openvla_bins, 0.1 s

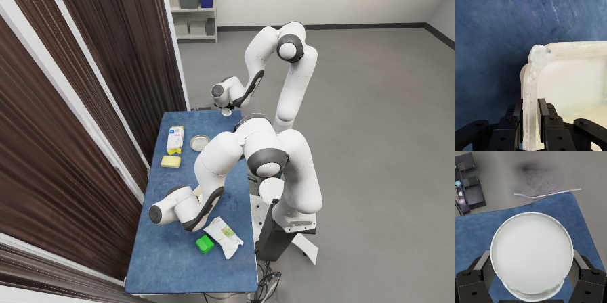R -10 -300 1484, 13 7 99, 97 17 -14, 59. L -157 275 1106, 33 13 93, 47 -88 -4, 13. Camera 1116, -1 -62 -78

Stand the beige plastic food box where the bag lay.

128 128 128 128 128 128 177 133 120 134 128 144 152 38
